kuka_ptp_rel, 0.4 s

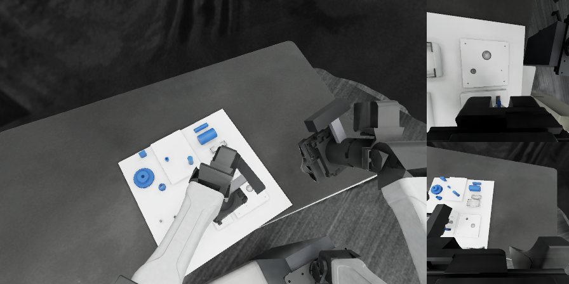R joints -23 67 65 -59 -18 -29, 239 -316 173, 54 11 -83, 18 -98 -1, 59. L joints -49 122 98 -61 16 33, 240 -59 42, -16 -24 -96, -97 -12 19, 7. Camera 147 0 762, 38 -18 -91, -43 -90 0

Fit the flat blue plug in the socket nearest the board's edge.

R: GRIP(59.5)
L: PTP_REL {A1 -0.04, A2 -0.03, A3 -0.42, A4 0.42, A5 -0.02, A6 -0.05}
L: GRIP(0.0)
